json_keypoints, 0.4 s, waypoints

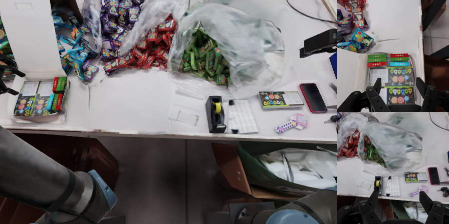R 378 -368 432, 47 -1 -88, -1 -100 1, 88. L 514 527 158, 1 -42 -91, -100 -2 0, 79. Camera 75 5 747, 46 -4 -89, -5 -100 2
{"right": {"points": [322.1, -366.5, 538.3, 378.7, -314.4, 431.7, 377.5, -421.9, 432.7]}, "left": {"points": [513.3, 577.3, 267.3, 464.7, 526.1, 158.4, 563.3, 527.7, 158.3]}}

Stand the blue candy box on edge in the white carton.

{"done": true}
